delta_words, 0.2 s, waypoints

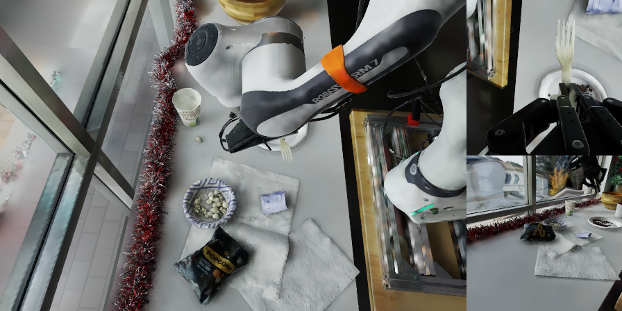R 110 617 393, 47 87 13, -87 48 -9, 10. Camera 851, 0 89 46, 100 0 0

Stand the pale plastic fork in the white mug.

R right 9 up 1 away 39 tipaway 5 cw 8 tipright 1 close 10
